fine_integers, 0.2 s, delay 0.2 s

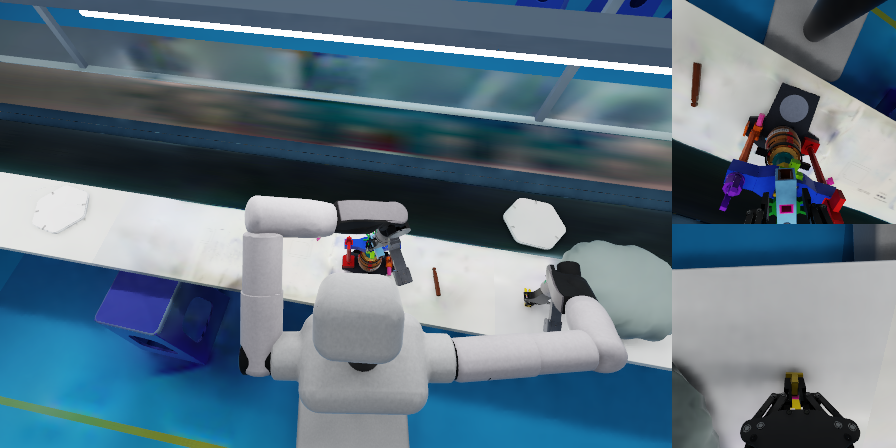R 258 -619 23, 0 0 -100, 21 98 0, 7. L 372 -64 240, 18 6 -98, -34 94 0, 42. Camera -113 34 1297, 47 3 -88, 2 -100 -2
25827,-61907,2255,-3289,-31212,17,732,37150,-6443,24011,-5109,29034,445,4163

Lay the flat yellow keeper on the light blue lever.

27981,-58655,7617,-2894,-31660,-730,0,38350,-3008,30353,-2560,28834,-523,2952
